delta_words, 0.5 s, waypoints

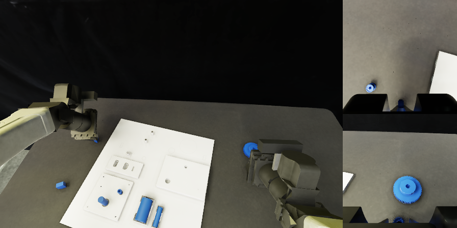R 249 546 210, 5 59 81, 100 0 -6, 35. L -298 545 328, 0 89 46, 100 0 1, 7. Camera 569, -2 78 63, 100 3 0

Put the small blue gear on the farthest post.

R right 0 close 1 L right 18 up 48 near 20 tipnear 1 cw 3 tipleft 4 close 7
